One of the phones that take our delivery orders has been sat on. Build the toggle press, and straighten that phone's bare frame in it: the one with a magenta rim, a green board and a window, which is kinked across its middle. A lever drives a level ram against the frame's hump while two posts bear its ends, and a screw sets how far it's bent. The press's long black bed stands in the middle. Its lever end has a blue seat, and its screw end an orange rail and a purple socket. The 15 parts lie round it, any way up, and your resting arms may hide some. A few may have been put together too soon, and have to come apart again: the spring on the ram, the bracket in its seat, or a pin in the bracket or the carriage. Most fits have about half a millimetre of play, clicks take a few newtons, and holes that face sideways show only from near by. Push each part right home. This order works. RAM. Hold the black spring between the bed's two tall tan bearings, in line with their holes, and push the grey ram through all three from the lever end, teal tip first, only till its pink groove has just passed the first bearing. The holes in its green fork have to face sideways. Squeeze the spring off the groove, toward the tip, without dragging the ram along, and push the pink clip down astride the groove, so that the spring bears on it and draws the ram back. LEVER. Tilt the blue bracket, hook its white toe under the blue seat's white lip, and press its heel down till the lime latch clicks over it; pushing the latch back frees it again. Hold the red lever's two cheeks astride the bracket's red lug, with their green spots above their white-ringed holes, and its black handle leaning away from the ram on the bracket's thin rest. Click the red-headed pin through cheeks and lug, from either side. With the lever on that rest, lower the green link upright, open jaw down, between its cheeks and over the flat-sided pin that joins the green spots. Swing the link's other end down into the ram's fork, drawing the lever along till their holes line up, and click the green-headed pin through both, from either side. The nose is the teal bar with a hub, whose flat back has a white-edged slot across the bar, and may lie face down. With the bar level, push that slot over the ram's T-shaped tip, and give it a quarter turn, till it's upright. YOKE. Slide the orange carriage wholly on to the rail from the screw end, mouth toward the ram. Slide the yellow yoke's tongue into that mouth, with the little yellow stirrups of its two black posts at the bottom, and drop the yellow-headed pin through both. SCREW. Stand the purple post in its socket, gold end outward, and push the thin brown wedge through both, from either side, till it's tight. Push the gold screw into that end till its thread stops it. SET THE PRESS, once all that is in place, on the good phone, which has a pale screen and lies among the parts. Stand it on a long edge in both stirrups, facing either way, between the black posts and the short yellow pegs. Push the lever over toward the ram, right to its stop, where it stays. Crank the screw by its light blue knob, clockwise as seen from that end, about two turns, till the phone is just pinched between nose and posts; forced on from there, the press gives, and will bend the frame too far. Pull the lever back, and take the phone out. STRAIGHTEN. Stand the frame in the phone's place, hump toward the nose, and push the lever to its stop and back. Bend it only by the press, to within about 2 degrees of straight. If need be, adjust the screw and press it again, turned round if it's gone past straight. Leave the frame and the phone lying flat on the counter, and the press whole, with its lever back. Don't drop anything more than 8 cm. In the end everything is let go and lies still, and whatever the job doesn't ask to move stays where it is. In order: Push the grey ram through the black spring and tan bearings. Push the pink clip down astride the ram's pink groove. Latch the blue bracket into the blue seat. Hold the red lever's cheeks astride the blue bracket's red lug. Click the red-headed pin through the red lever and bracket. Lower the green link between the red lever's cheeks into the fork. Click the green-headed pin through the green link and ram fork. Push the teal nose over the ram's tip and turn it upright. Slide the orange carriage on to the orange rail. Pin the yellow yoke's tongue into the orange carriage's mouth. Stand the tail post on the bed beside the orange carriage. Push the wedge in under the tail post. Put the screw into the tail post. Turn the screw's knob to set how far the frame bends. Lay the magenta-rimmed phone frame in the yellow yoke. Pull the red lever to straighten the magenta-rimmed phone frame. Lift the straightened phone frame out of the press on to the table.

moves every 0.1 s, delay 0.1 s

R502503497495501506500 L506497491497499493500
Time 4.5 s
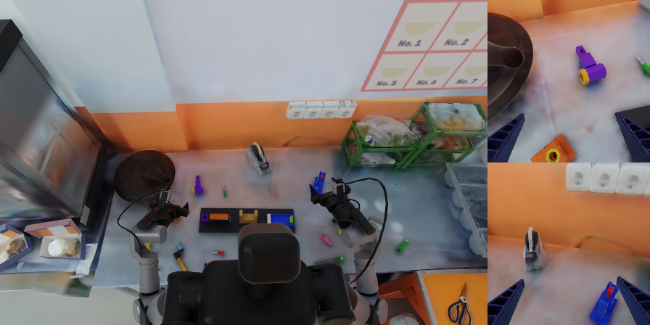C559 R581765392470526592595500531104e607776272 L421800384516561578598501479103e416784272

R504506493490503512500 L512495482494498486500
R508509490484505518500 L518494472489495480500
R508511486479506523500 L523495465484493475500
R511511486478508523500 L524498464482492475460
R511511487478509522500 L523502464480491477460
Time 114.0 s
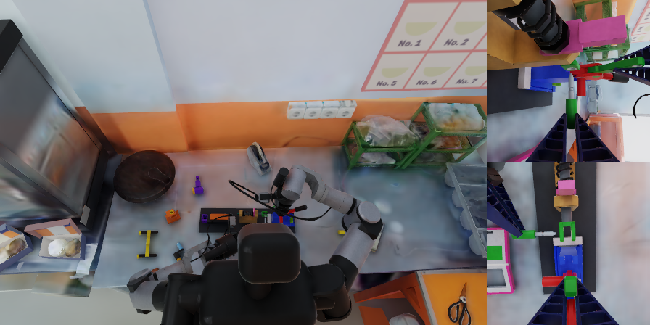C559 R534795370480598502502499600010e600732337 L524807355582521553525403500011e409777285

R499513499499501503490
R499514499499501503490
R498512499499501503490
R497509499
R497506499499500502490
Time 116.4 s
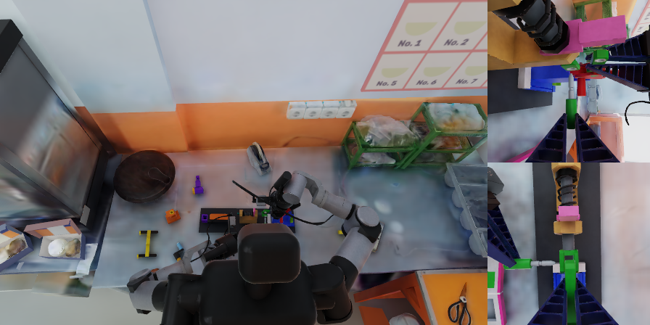C559 R526804370466594501500499600010e601739334 L524807355582521553525403500011e409777285

R504505499
R505504499
R505504500
R505504500
R504504499
R504504499
R504504499
R505505499
R506507499
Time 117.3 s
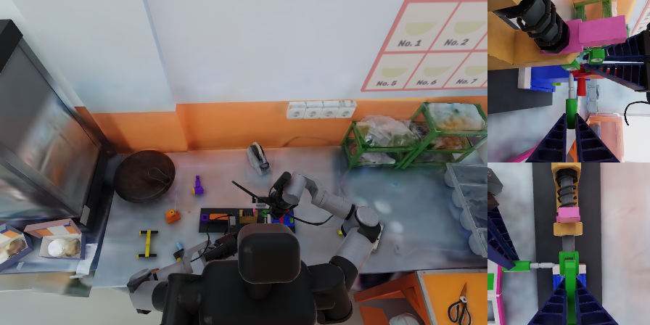C559 R526804370466594501500500600010e601739334 L524807355582521553525403500011e409777285

R508508499
R509508499
R508507499
R508506499
R508505499
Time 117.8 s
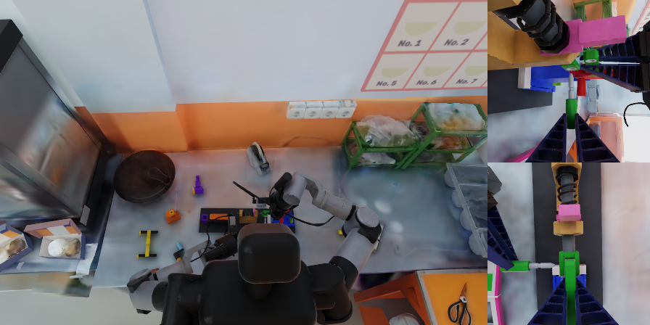C559 R526806370465594501500499600010e602740334 L524807355582521553525403500011e409777285

R507505499
R506505499
R506504499
R506504499
R506504499
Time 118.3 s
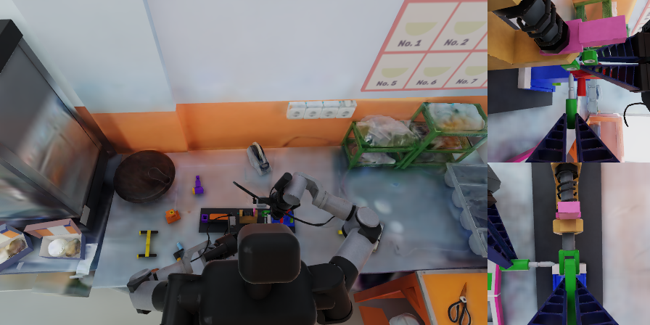C559 R527806370466594501500499600010e601740334 L524807355582521553525403500011e409777285

R505504499500500496490
R505503500500500493490
R504503500500500492490
R502502500500500493490
R502502500500500493490
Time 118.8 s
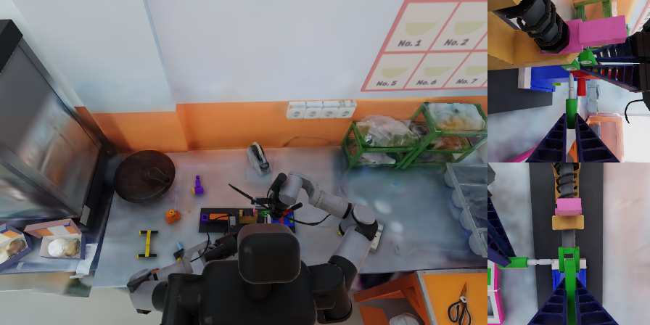C559 R528807370473596501500499600010e598739336 L524807355582521553525403500011e409777285

R501502500500500493490
R501502500500500494490
R501503500500500494490
R501503501501500493490
R501503500500500493490
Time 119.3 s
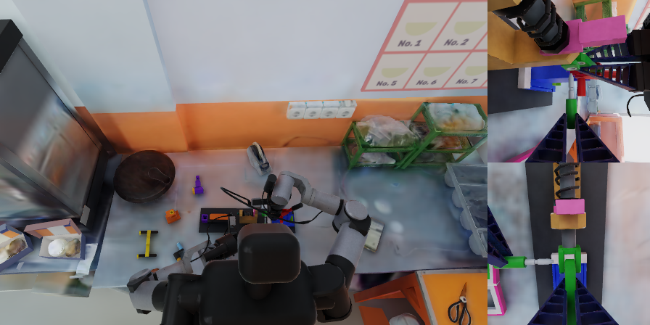C559 R528808370485599501500499600010e592738340 L524807355582521553525403500011e409777285

R501502500500500493490
R501503500500500493490
R501503500500500494490e488489507
R501502501500501494490e488487506
R502501501500500496490
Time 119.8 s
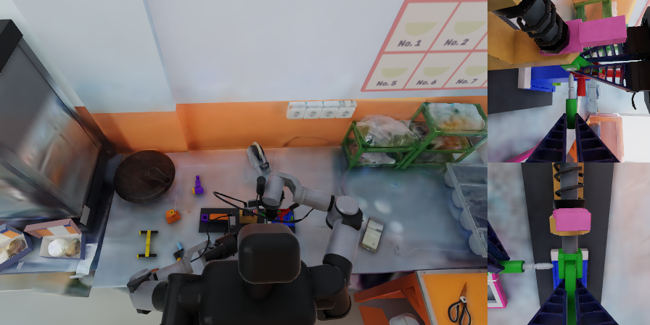C559 R529810370497600500500500600010e586736343 L524807355582521553525403500011e409777285

hold
hold
hold
L501500501499499500490
L502499503497499500490
L501498502
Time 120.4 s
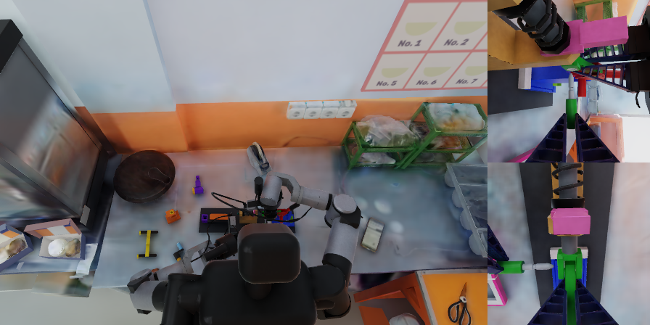C559 R529810370499600500500500600010e584735344 L524807355582522554525403501011e409778285

L501498501
hold
hold
L500500502
L500500503
L500500504
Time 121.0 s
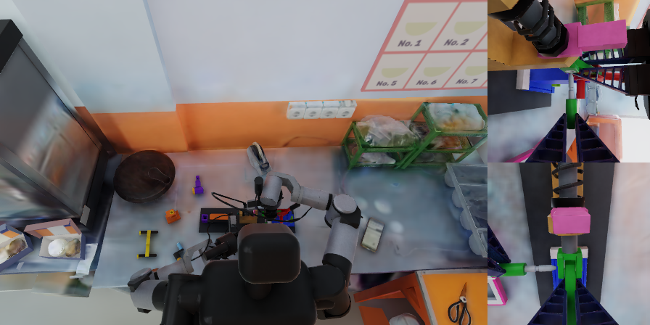C559 R529810370499600500500500600010e584735344 L524806356582522553525403502011e409778286

L500501504
L500501504
L500501503
L500500503
L500501503
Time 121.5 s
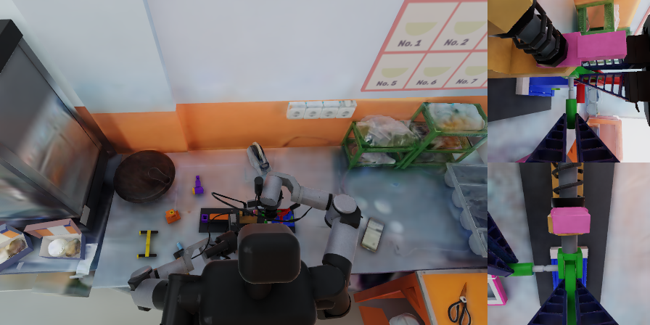C559 R529810370499600500500500600010e584735344 L524806357581523553525403502011e410777288

L500501504
L500500505
L499500505
L499500506
L499500506
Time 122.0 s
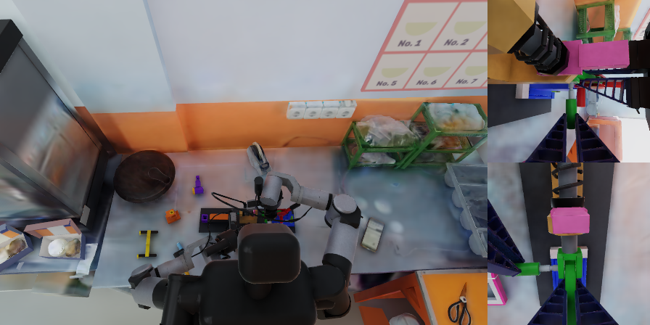C559 R529810370499600500500500600010e584735344 L524806359582523553525403503011e410777290

L499500507
L499500507
L499500507
L499500507
L499500507
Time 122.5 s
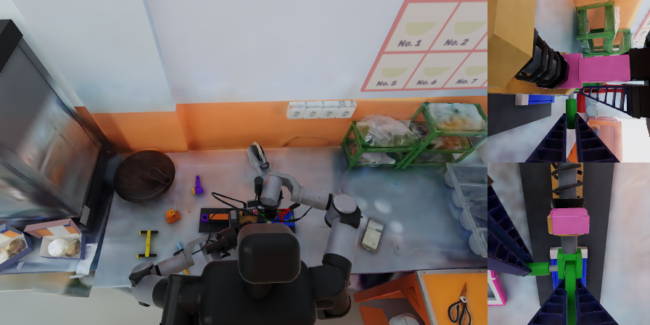C559 R529810370499600500500500600010e584735344 L524806361582523553525403502011e410776292

L499500507
L500500500
L500500500
hold
hold
